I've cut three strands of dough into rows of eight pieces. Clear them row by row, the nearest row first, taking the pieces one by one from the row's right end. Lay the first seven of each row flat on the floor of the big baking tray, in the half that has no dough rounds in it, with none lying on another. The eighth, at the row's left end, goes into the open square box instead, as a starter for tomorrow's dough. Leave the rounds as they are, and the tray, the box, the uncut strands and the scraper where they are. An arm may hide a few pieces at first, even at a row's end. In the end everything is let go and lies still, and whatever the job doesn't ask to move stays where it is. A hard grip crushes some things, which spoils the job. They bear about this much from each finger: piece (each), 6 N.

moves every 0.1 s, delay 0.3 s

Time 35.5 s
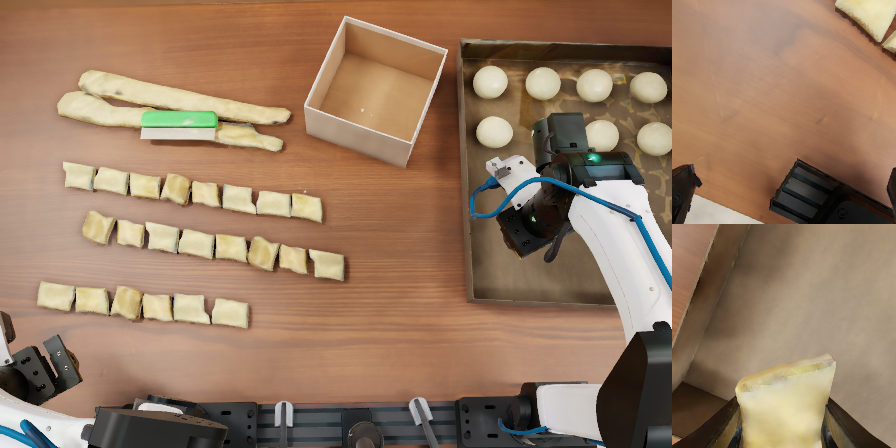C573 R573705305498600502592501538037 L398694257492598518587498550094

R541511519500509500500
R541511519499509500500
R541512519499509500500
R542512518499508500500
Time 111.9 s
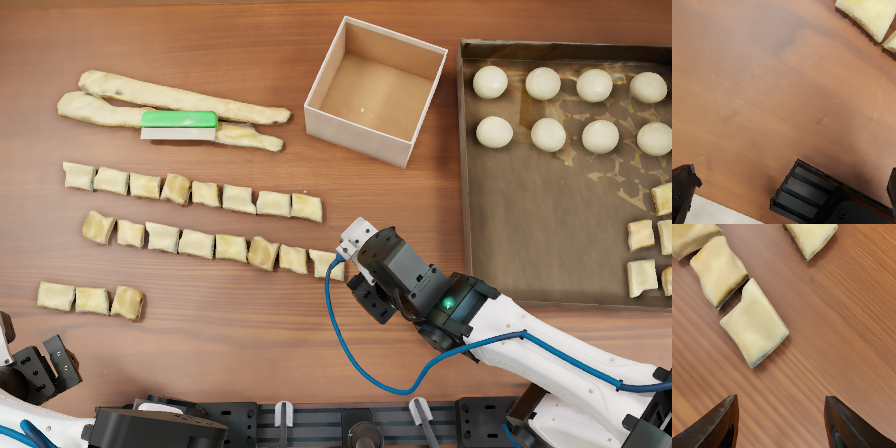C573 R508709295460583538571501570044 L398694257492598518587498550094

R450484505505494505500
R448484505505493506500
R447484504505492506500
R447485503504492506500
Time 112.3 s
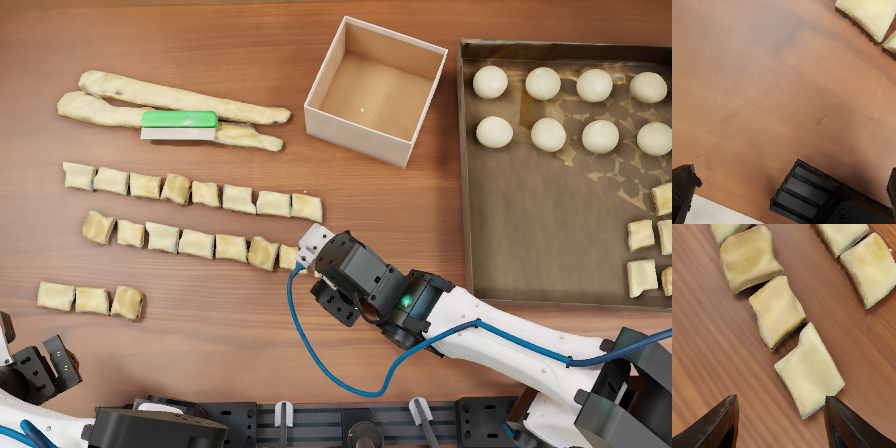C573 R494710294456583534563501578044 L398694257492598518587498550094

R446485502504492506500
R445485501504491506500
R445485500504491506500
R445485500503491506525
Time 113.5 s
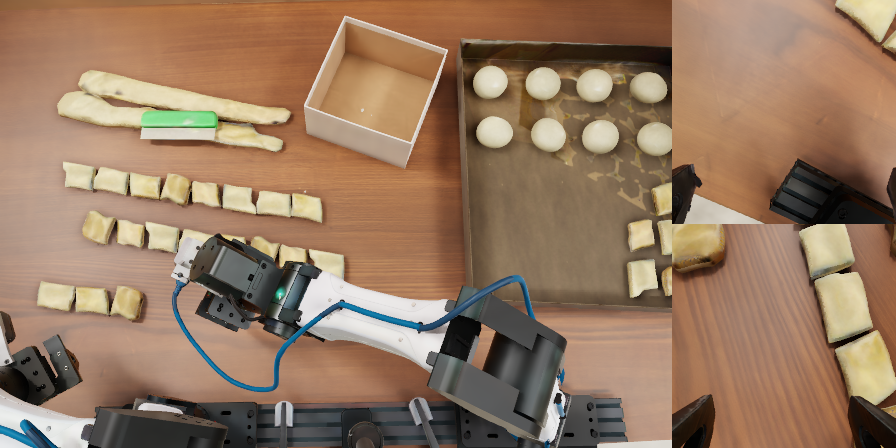C573 R452710292444580522540503592068 L398694257492598518587498550094

R449488496502494504500
R449489496502494504500
R462489497502496504500
R466489497502497504500
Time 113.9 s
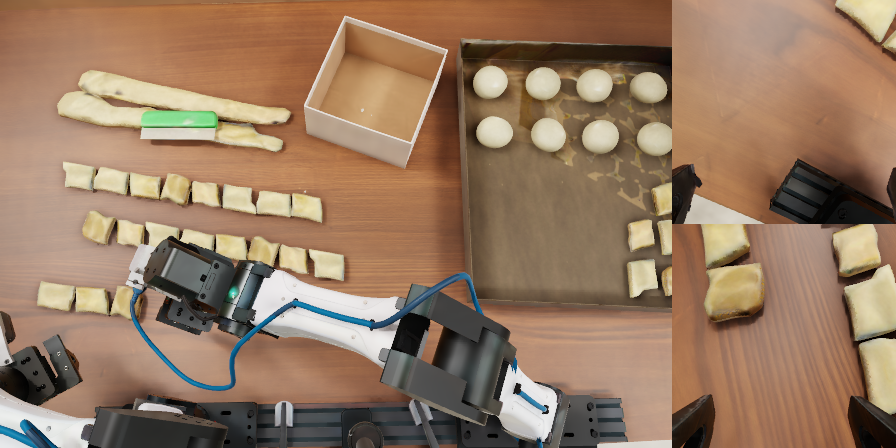C573 R438711290442580517533504594068 L398694257492598518587498550094

R468489498502498504500
R466488498503498504500
R475490498502499503500
R478490498502499503500
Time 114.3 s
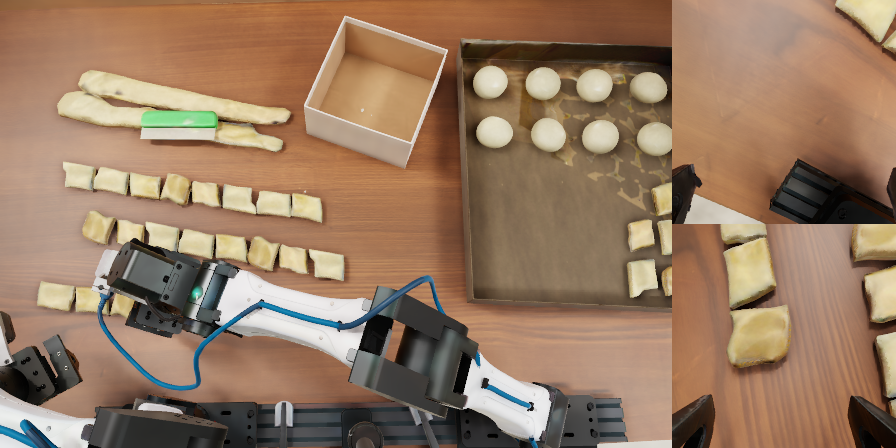C573 R427711289441579514528504596068 L398694257492598518587498550094

R480489500502500504500
R479489500502500504500
R481490499502500503500
R483490499502501503500
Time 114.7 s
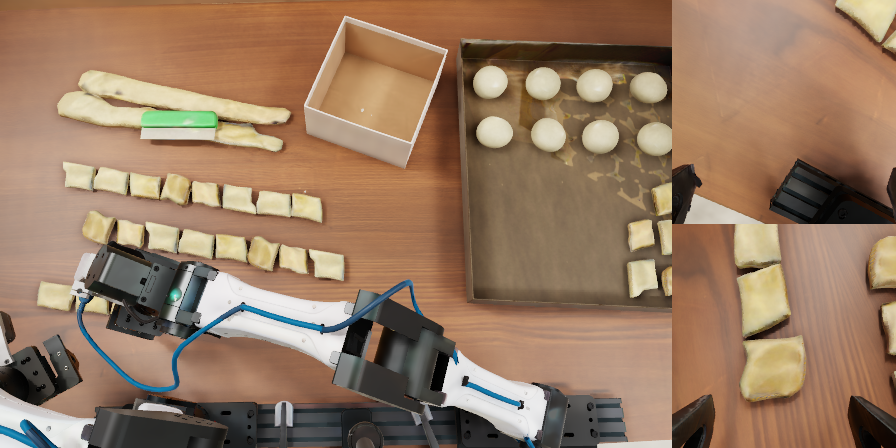C573 R421711288440579513526504596068 L398694257492598518587498550094

R483490500502501503500
R483490500502501503500
R484490501502501503500
R488491501502502503500
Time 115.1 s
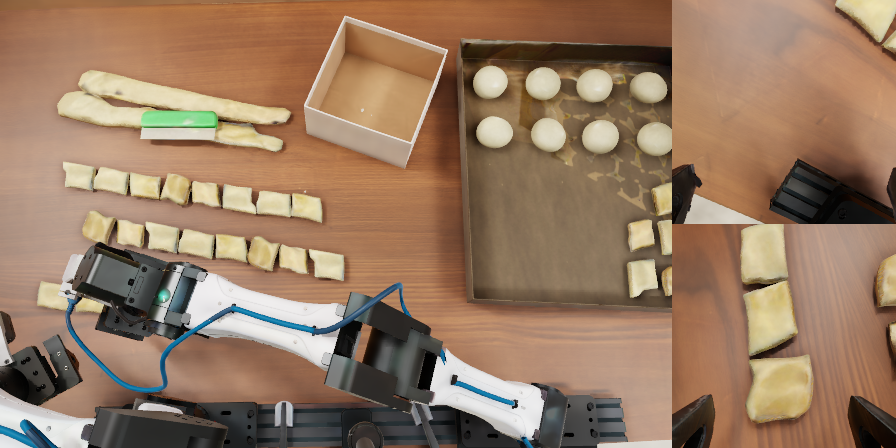C573 R417711287440579513525504597068 L398694257492598518587498550094

R490491501502502503500
R492490501502502503500
R492490502502502503500
R492491502502502503500
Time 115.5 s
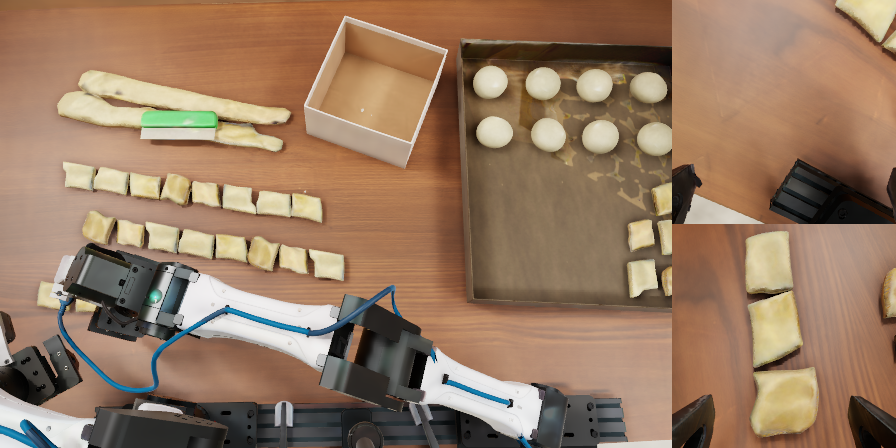C573 R415711287440579512525504597068 L398694257492598518587498550094

R492491502502502503500
R494492502502502503500
R497495502
R498497502
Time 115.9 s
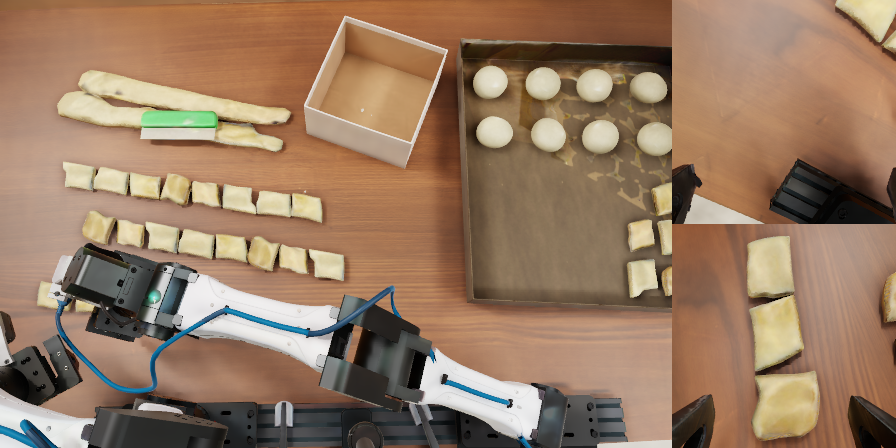C573 R414711287439578512525504597068 L398694257492598518587498550094

R499498502
hold
hold
hold
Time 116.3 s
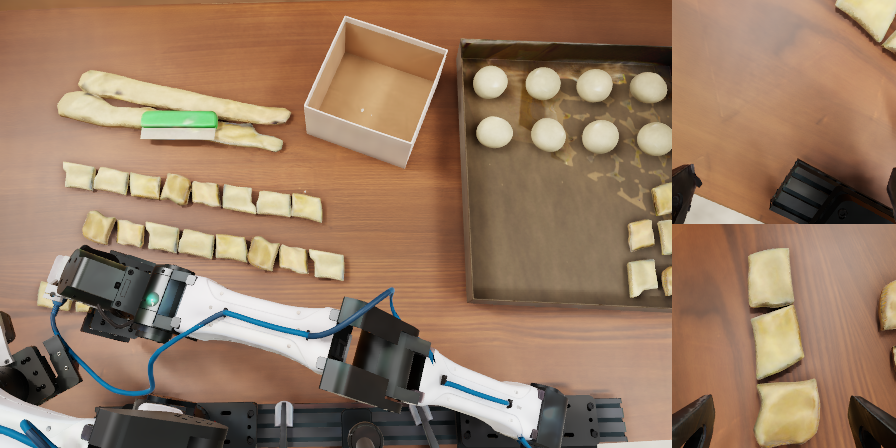C573 R413709287438577514526503597068 L398694257492598518587498550094

hold
hold
R501507500500500499492
R501514501500501499492
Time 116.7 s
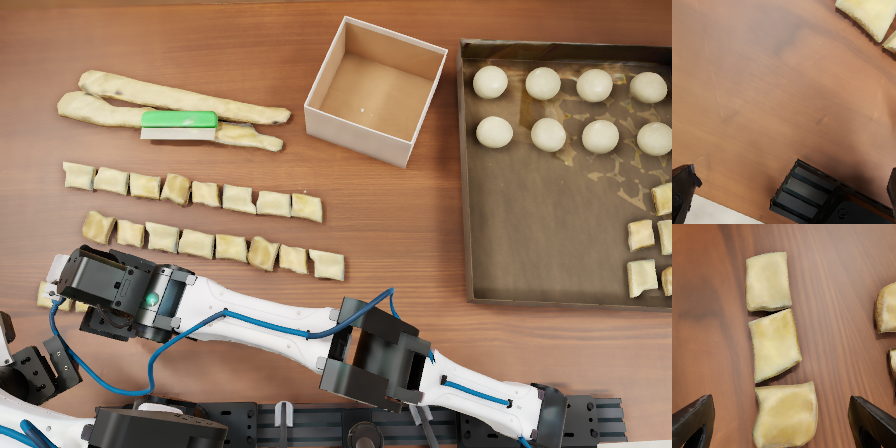C573 R412709287438577515526503596068 L398694257492598518587498550094

R501519501499502499500
R504526500499503497500
R506529499499503496500
R506529499499503496500
R506524499499502496500
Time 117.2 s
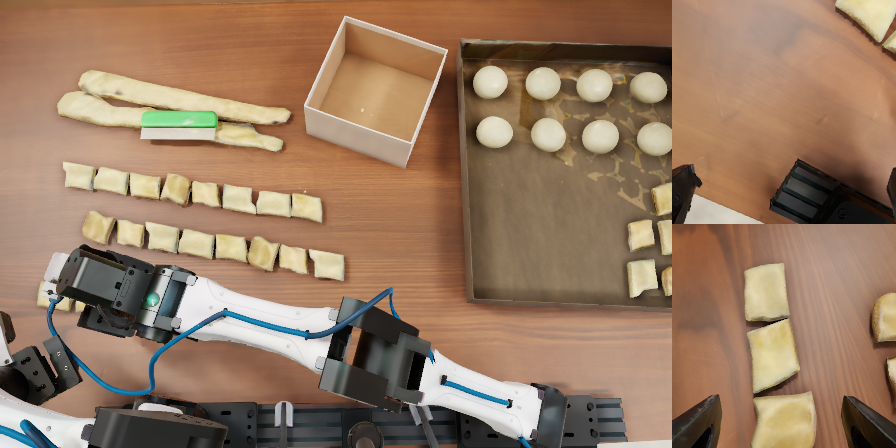C573 R411709288436575516527503596061 L398694257492598518587498550094

R505522499499501496500
R505522500499501497500
R505524500499501497500
R506525499498501496500
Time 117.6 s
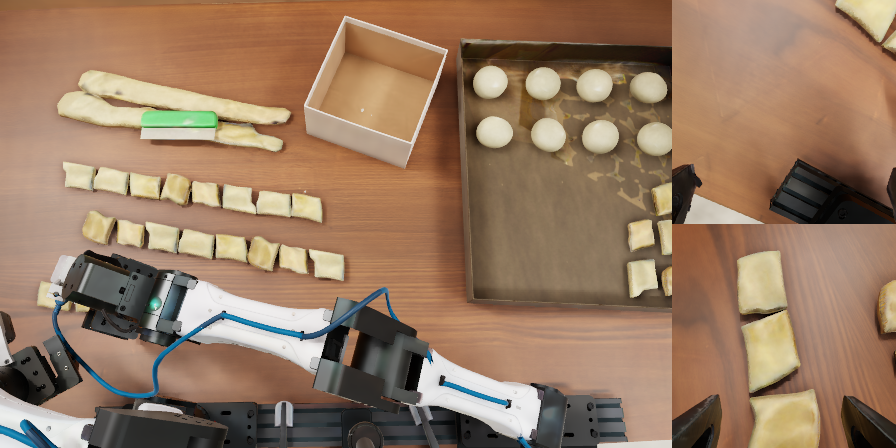C573 R411713288436575517529503596061 L398694257492598518587498550094

R506522499498501496500
R506519499499500496500
R505516499499500497500
R505515499499500497500
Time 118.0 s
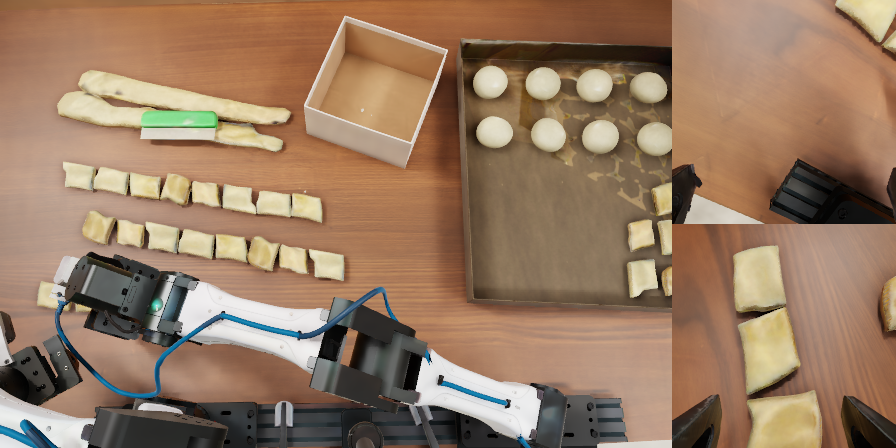C573 R411715288436575518530503595061 L398694257492598518587498550094

R506515499499500496500
R506515499499500496500
R505513499499500497500
R504510499
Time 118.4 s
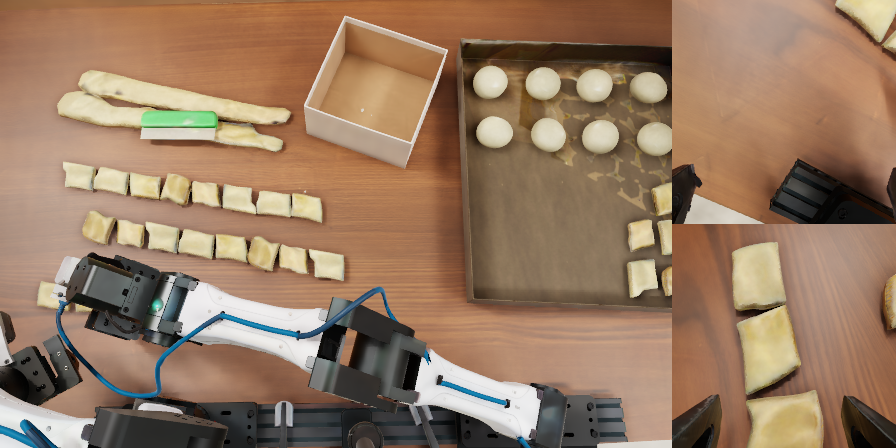C573 R411716288436575518530503595061 L398694257492598518587498550094

R503505500
hold
hold
R500498501
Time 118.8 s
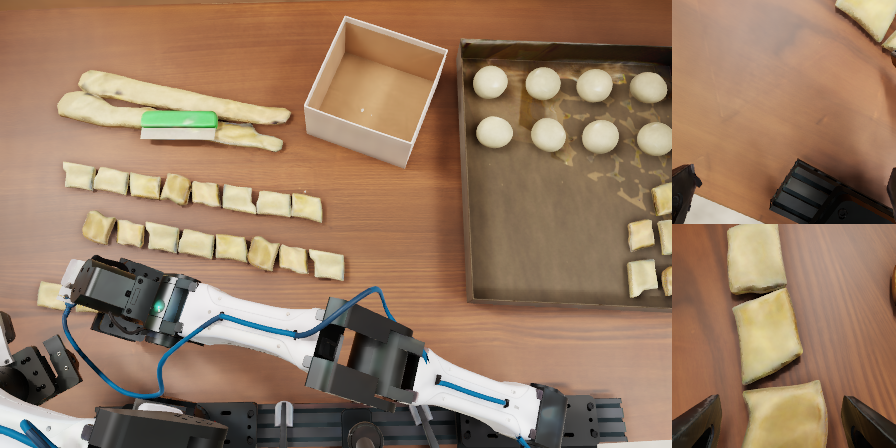C573 R412720288439577517530503595061 L398694257492598518587498550094

R500498501
R500498501
R500498501
R500498501
R500498501
R499498501
R499498501
R501507501500500499500
R502515502
R503520502
R503524501500500498500
R503524500
R502518500
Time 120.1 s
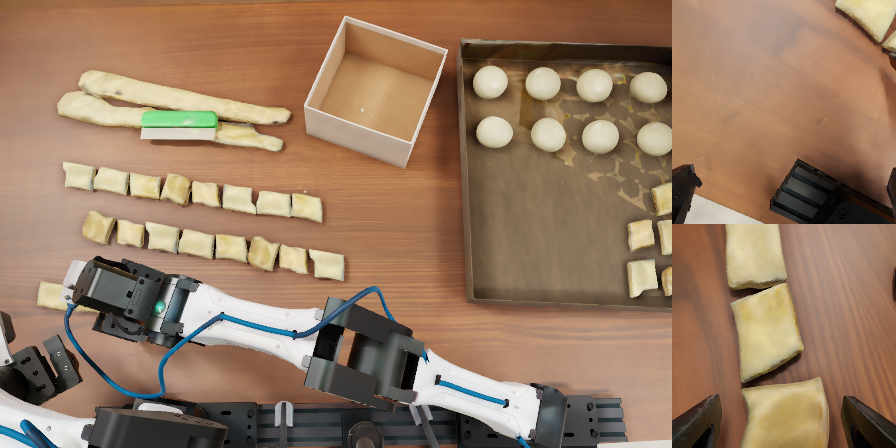C573 R413721288439577517530503595061 L398694257492598518587498550094

R501514500
R500512500
R498504501
R497499501500500501500
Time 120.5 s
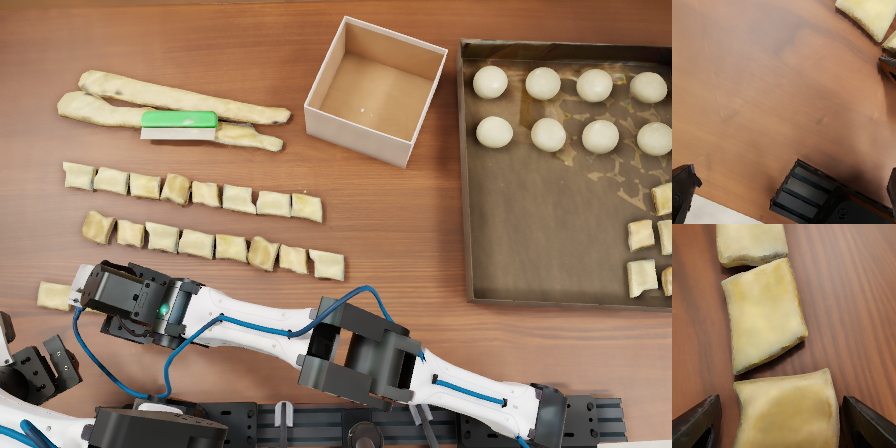C573 R413726288440578517531503595061 L398694257492598518587498550094

R496497501
R496497501
R496497501
R496497501
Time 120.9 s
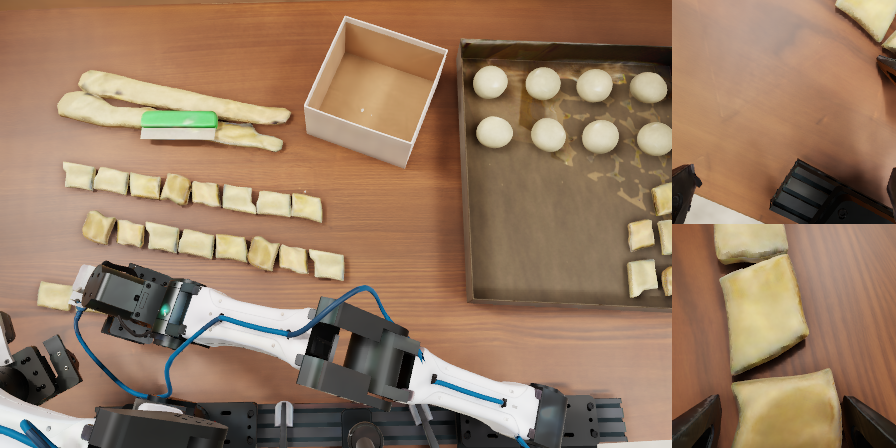C573 R413727288440578517531503595061 L398694257492598518587498550094

R496497501
R496497501
R496497501
R496497501
R496497501
R497497501
R498498501
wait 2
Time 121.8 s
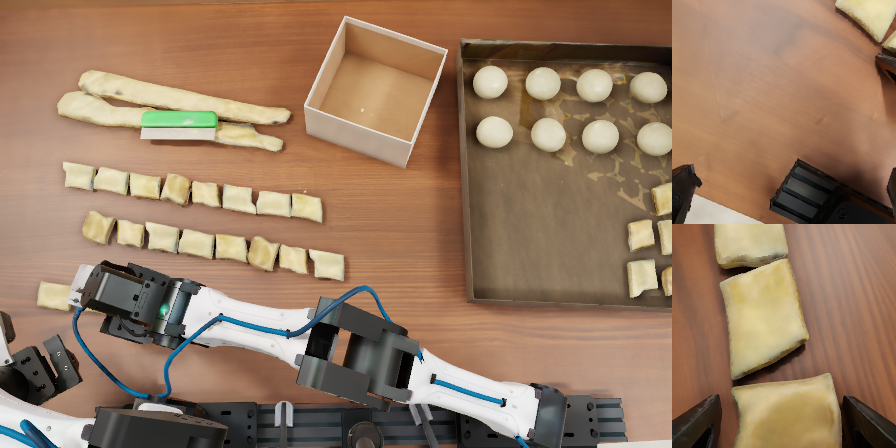C573 R413726288439578517531503595061 L398694257492598518587498550094

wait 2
R500499500500500500495
R500499500500500500495
R500500500500500500495
R500500500500500500495
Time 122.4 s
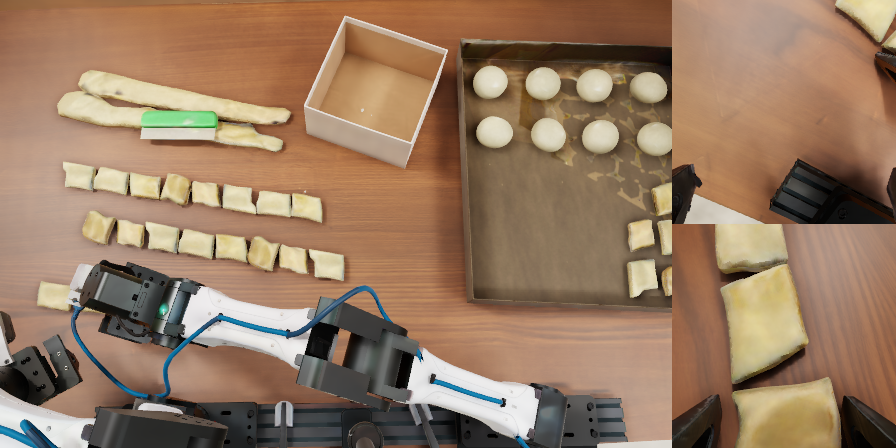C573 R412726288439577517531503595060 L398694257492598518587498550094

R501500500500500500495
R500500500500500500495
R500500499500500500495
R500500500500500500495
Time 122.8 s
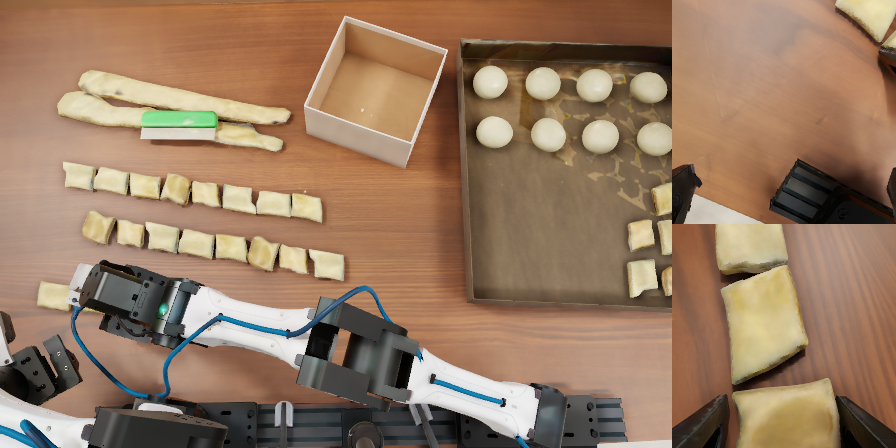C573 R412726288439577517530503595053 L398694257492598518587498550094

R501500500500500500495
R501500500500500500495
hold
hold
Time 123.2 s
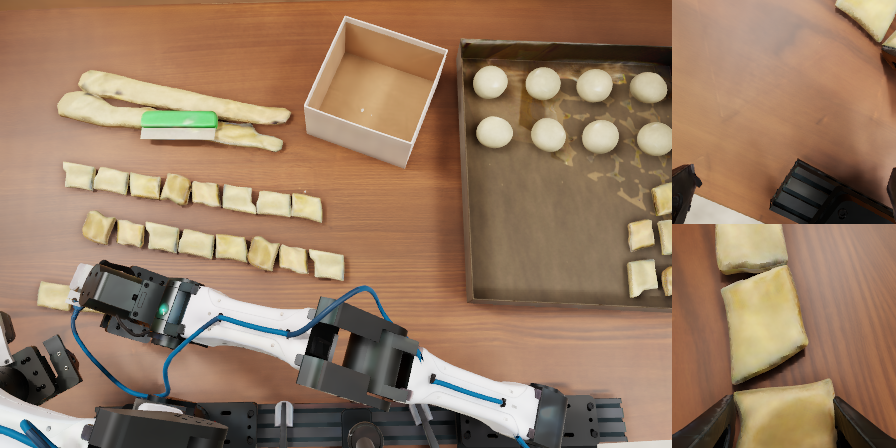C573 R412726288439577517530503595046 L398694257492598518587498550094

hold
R501494500
R502489500
R502478500501500501500
R501466500
R501455500501500504500
R499443501502500506500
R496445502502500507500
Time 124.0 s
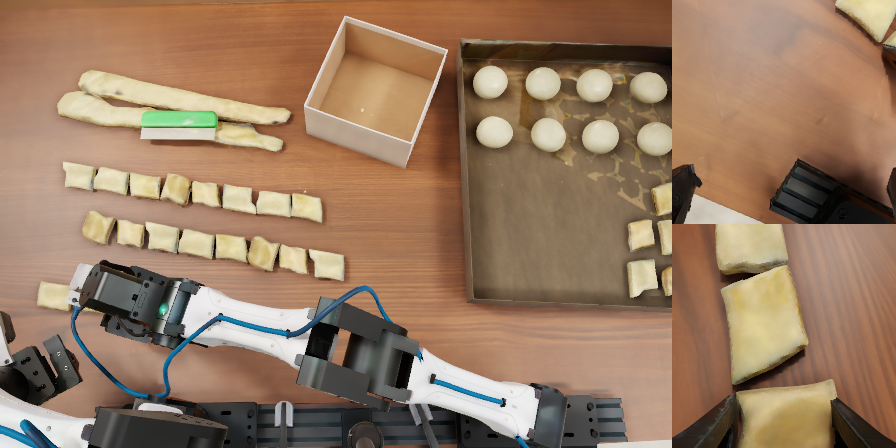C573 R413726288439578517531503595044 L398694257492598518587498550094

R497454501502500506500
R497465501502500505500
R498471500501500504500
R499472501501500504500
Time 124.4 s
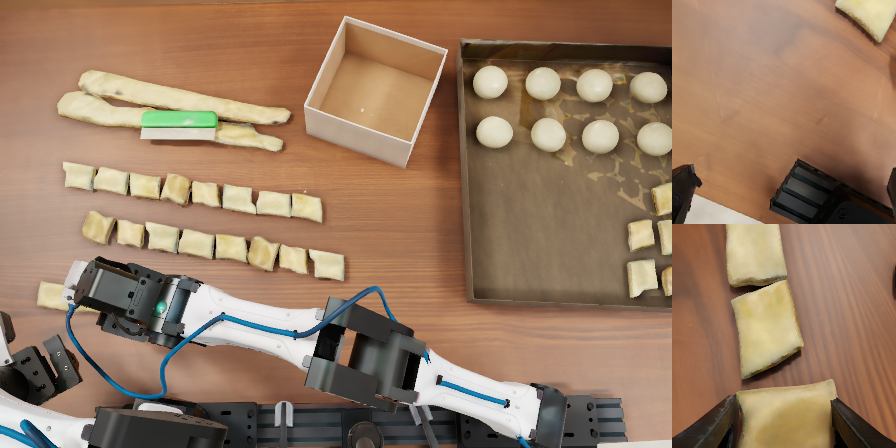C573 R413720288439577517530503595044 L398694257492598518587498550094

R499472501501500504500
R498474501501500504500
R499482500
R501494500
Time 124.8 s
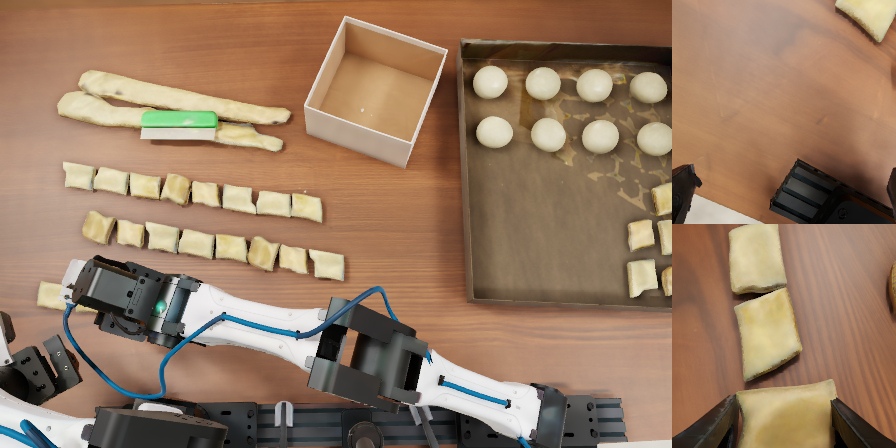C573 R413716288437576518530503595044 L398694257492598518587498550094

R502503499
R502506499
R502506499
R502506500
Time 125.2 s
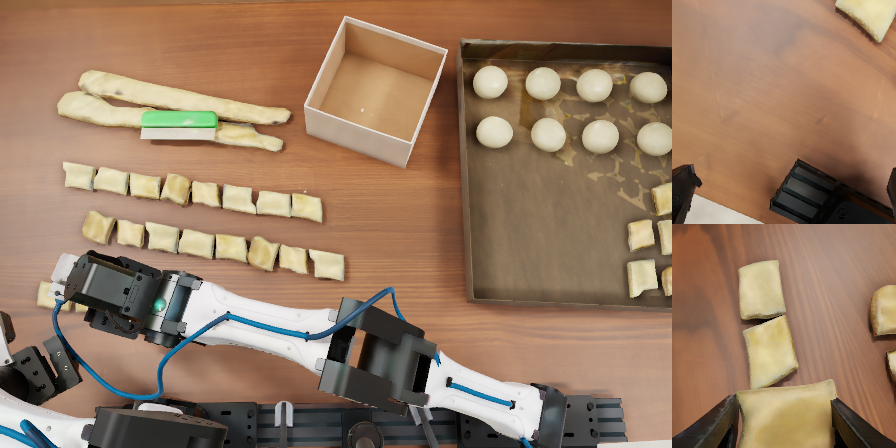C573 R412710288434573518530503595044 L398694257492598518587498550094

R502506500
R501506499
R501505499
R501504500
R501504500
R500503500
R500502500
R500502500
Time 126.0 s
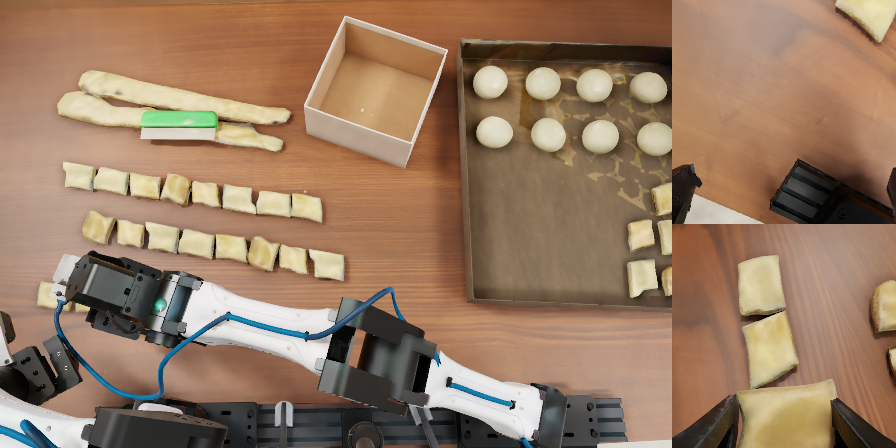C573 R412711288435574518530503595044 L398694257492598518587498550094

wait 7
R503501501
R507501501
R513499502
R515490505
R520478509502501504500
R523470512502502505500
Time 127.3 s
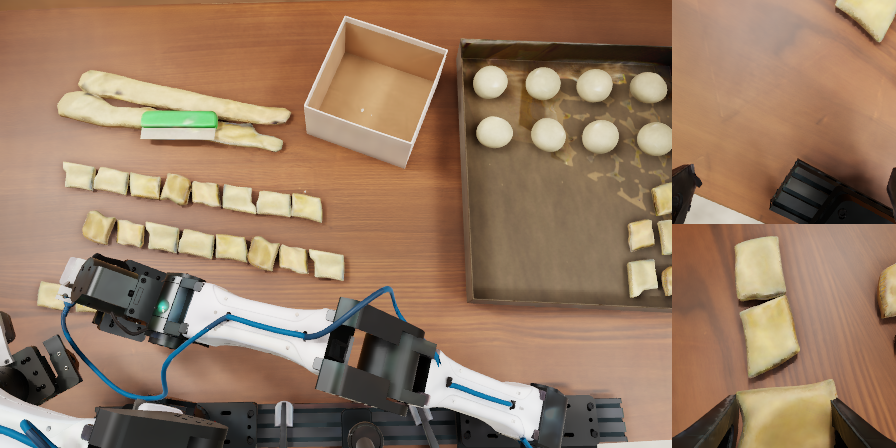C573 R415715287438576517530503595044 L398694257492598518587498550094

R530471512502503505500
R534475512502504505500
R538480512502504503500
R539482512502505503500
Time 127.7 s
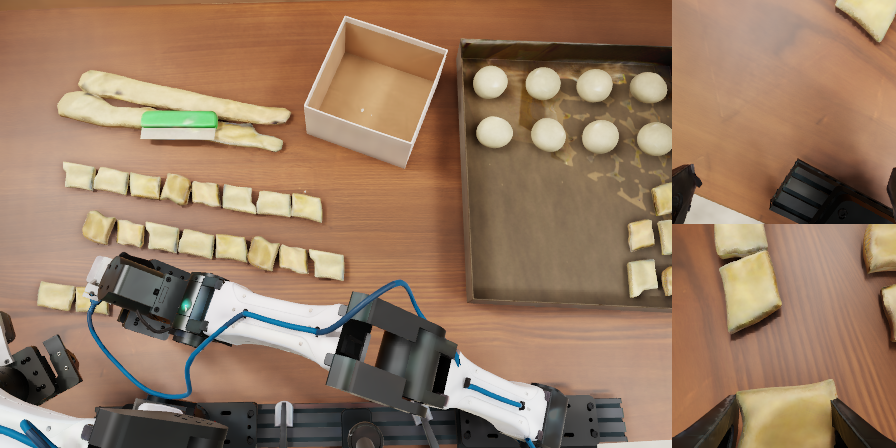C573 R423716289439577519533503594044 L398694257492598518587498550094

R538482513502506503500
R538482513502506503500
R538482514501507503500
R539483514502508503500
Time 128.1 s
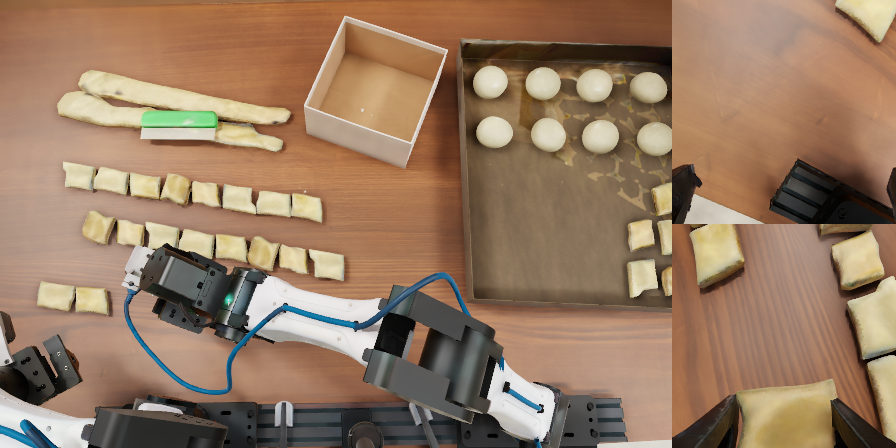C573 R437714291439577522537503593044 L398694257492598518587498550094

R539484514502509503500
R540485514502509503500
R533486513502508503500
R533487514502509502500
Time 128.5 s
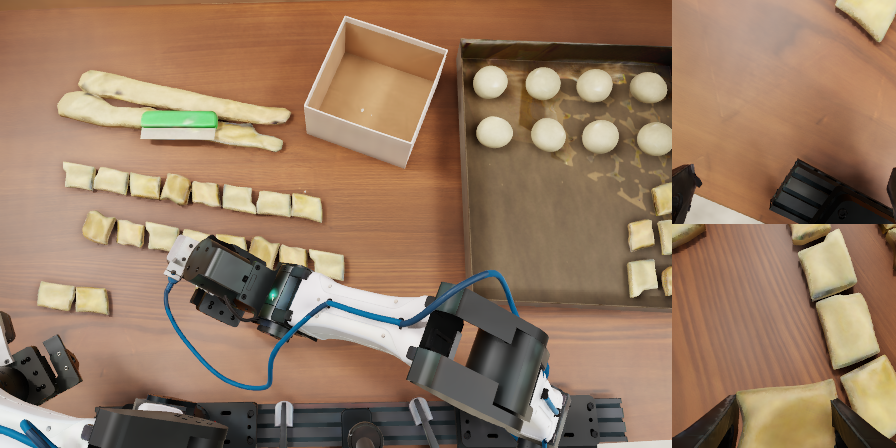C573 R451712294441577526544503590044 L398694257492598518587498550094

R535487513502509502500
R538488514502510502500
R540487515502510503500
R540487515503511503500
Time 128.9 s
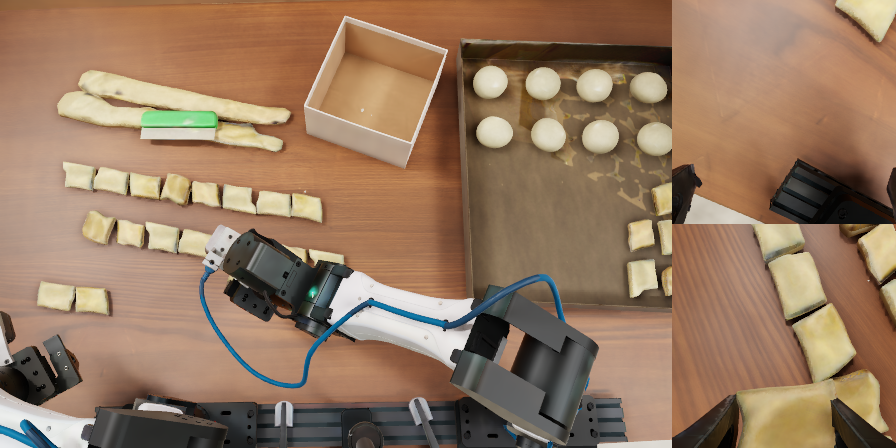C573 R464711296444577530551503586044 L398694257492598518587498550094

R540489514502510502500
R540489514502511502500
R540490514502511501500
R541491512502511501500
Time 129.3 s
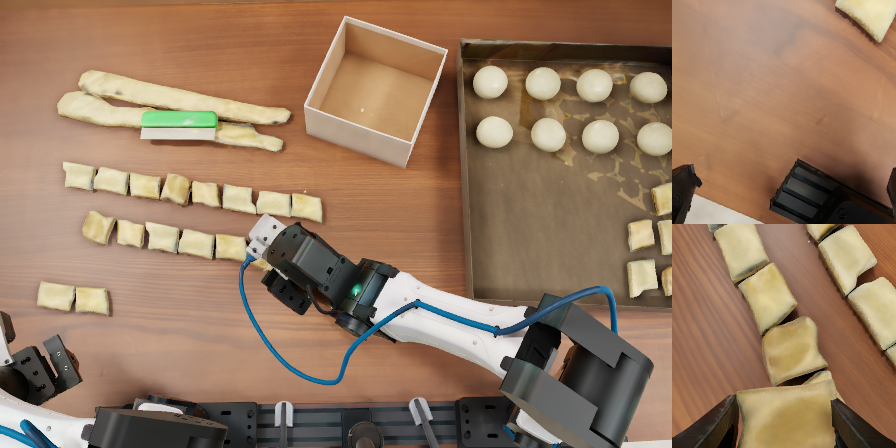C573 R478709299447577536560504580044 L398694257492598518587498550094

R541492512502511501500
R543494511501511500500
R543495511501511500500
R543495511501511500500
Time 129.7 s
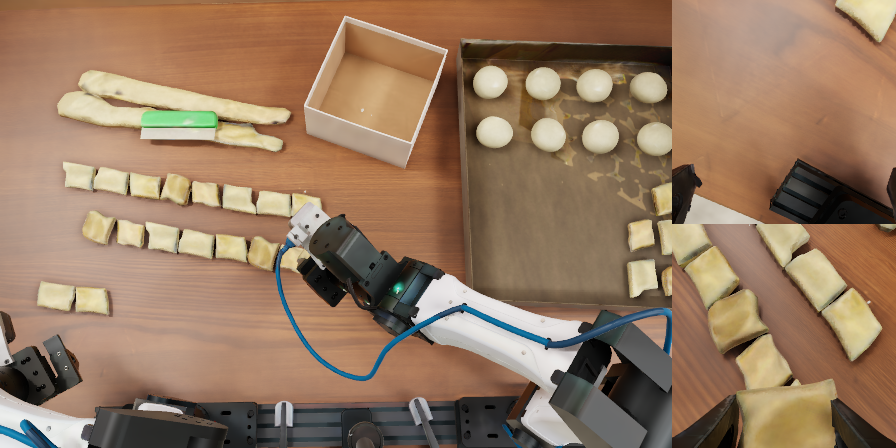C573 R492707303450575543569504573044 L398694257492598518587498550094

R543495511501510500500
R542495510501510499500
R542496509500509499500
R542496509501509499500
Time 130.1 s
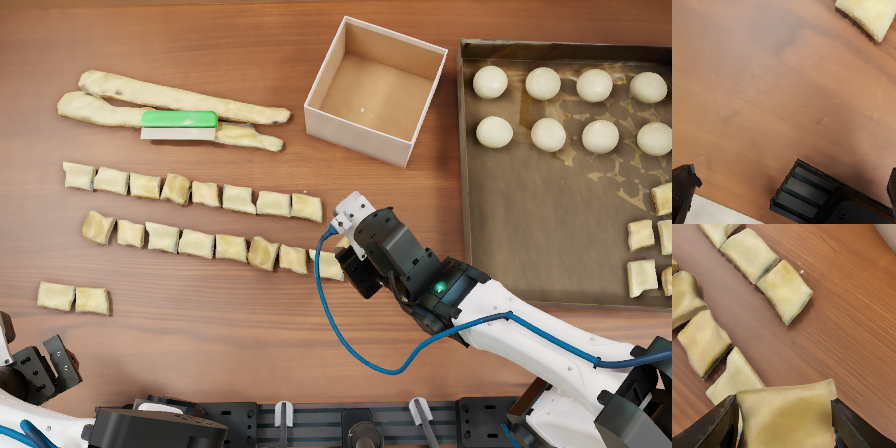C573 R507706306456575549577504563044 L398694257492598518587498550094

R541496509501508500500
R539497507500507500500
R539497506500506500500
R538498506500505500500
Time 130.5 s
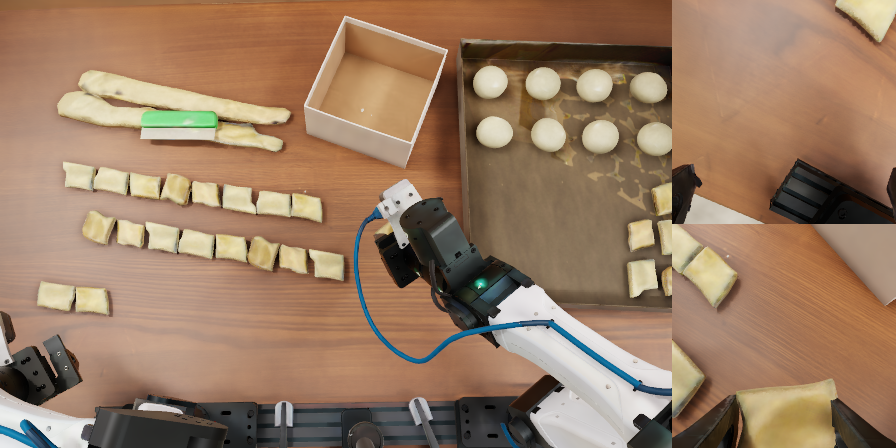C573 R522705310465575555586503551044 L398694257492598518587498550094

R538497506500505499500
R537498506500505499500
R537498506500505500500
R537498506500504500500
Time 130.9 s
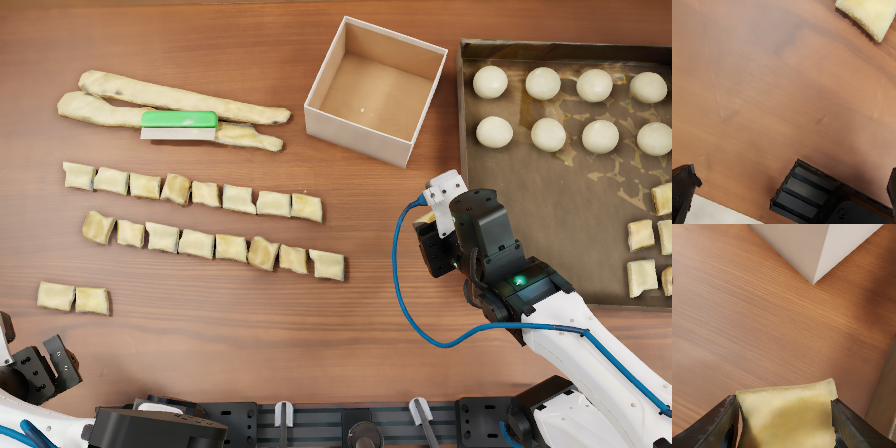C573 R537704313472576559592503539044 L398694257492598518587498550094

R537498506500504500500
R535497506500503500500
R535498506500503500500
R535499508501503500500
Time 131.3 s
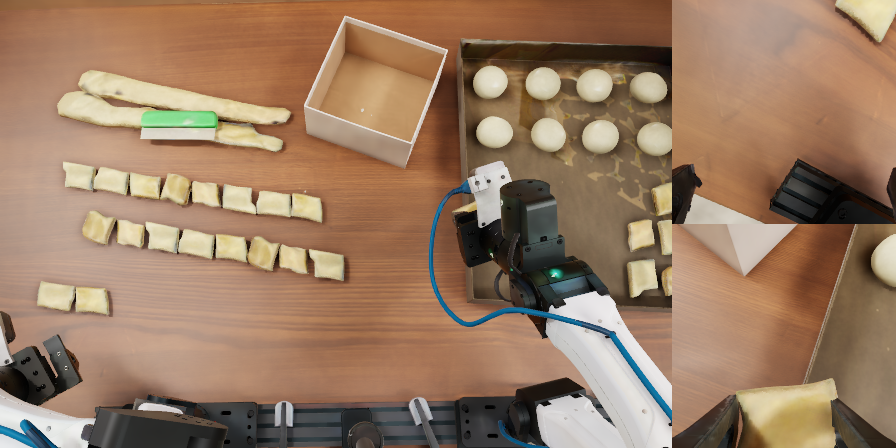C573 R552704315480576562596503528044 L398694257492598518587498550094

R535500510501503500500
R535502512501502500500
R535501515502502500500
R535499517503502500500
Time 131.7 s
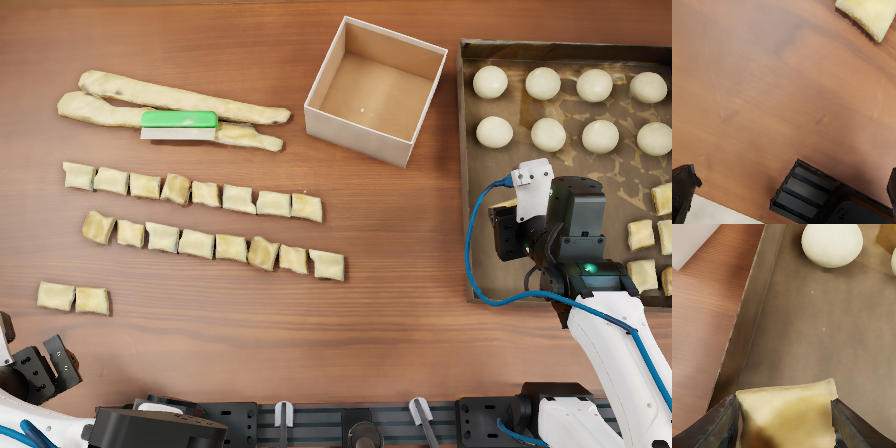C573 R566705316487577562598503517044 L398694257492598518587498550094

R536497519504502500500
R538496520504502500500
R528495518504500499500
R528495518504499499500
